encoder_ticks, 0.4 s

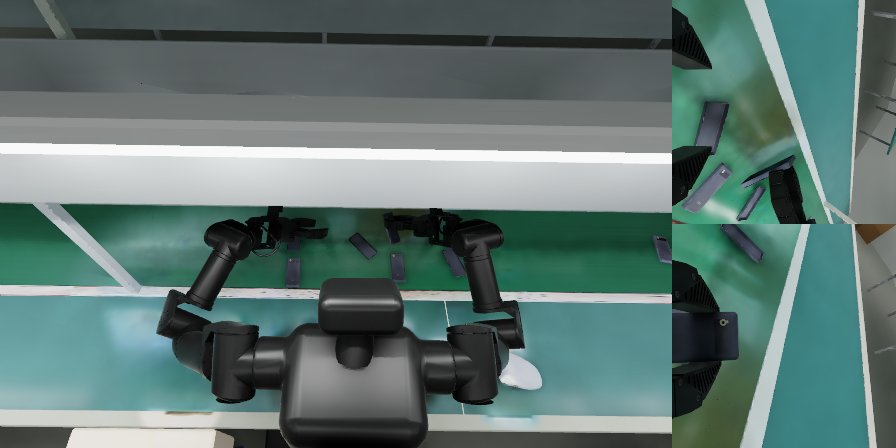R joints -24 -32 4 -105 -46 71 23, 565 -161 129, 50 64 -59, 56 -75 -35, 47. L joints -29 42 -23 -102 58 54 -25, 528 88 137, 39 -78 -50, -70 -60 39, 72. Camera -181 43 1219, 56 -1 -83, 1 -100 1
1779,1681,2099,857,1527,2851,2308,47,1717,2529,1789,892,2706,2661,1768,72

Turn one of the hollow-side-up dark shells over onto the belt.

1568,1749,2143,1096,1381,3071,1898,30,1593,2387,1880,996,2865,3031,2178,72
